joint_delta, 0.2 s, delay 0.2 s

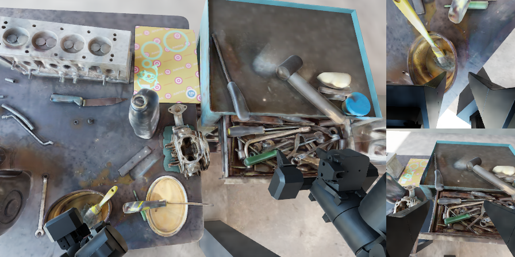R joints 1 69 73 -44 0 -1, 350 -304 286, 77 2 -64, 3 -100 1, 86. L joints -50 81 59 -66 -12 12, 181 155 106, 19 11 -98, -86 -46 -22, 34. Camera 298 -19 696, 25 -14 -96, -4 -99 14

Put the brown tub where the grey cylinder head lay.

L499492489501499517501
